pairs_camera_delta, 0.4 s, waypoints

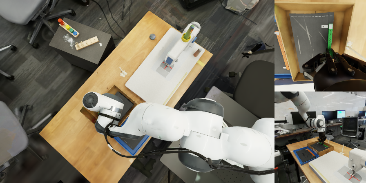R -206 95 953, -2 17 98, -76 -64 9, 13. Camera 1007, 0 -19 -98

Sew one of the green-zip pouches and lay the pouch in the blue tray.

position x=+1 y=+0 z=+0 rotation rx=+0.3 ry=+0.2 rz=-0.3 grip=+1
